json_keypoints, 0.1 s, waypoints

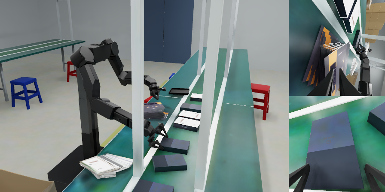R 640 -350 38, 77 16 -62, -2 -96 -27, 99. L 426 192 107, 52 -70 -49, 30 -39 87, 10. Camera 993 -1665 832, -32 88 -34, 94 34 0
{"right": {"points": [547.3, -368.8, 112.0, 640.7, -292.6, 53.8, 638.6, -406.9, 21.9]}, "left": {"points": [363.3, 275.2, 166.0, 430.1, 185.6, 119.9, 421.1, 197.5, 93.6]}}

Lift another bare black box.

{"right": {"points": [545.9, -352.6, 110.9, 641.1, -278.6, 52.1, 638.4, -395.0, 23.5]}, "left": {"points": [369.3, 258.6, 171.5, 432.7, 169.6, 120.7, 426.9, 177.7, 103.3]}}
